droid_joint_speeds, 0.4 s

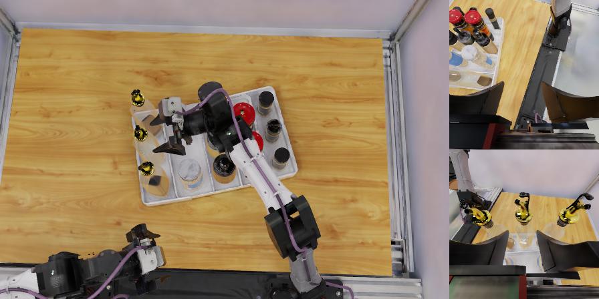R joints 32 117 98 -8 -67 -23, 362 89 237, -18 97 -18, 98 18 -3, 65. L joints -74 43 46 -35 -3 -1, 76 59 224, 27 -82 -51, -95 -31 0, 90. Camera 17 -92 1465, 25 1 -97, 3 -100 0

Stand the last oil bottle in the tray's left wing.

[-0.20, -0.49, -0.43, -0.02, 0.38, 0.16, 0.27, 0.00, 0.00, 0.00, 0.00, 0.00, 0.00, 0.00]
